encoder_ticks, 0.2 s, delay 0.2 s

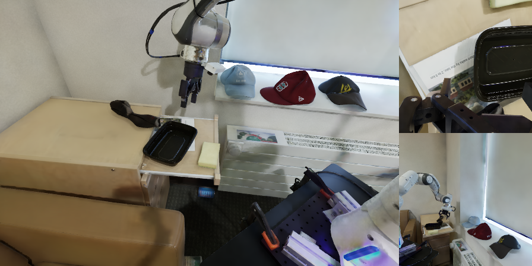R joints -5 44 6 -93 11 126 -42, 647 53 96, -16 22 -96, -51 81 28, 86. Camera 81 410 506, 62 -46 -64, -55 -83 7
1996,2545,2117,995,2179,3483,1575,86

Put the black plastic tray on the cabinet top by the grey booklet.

2002,2584,2122,1052,2162,3463,1541,85
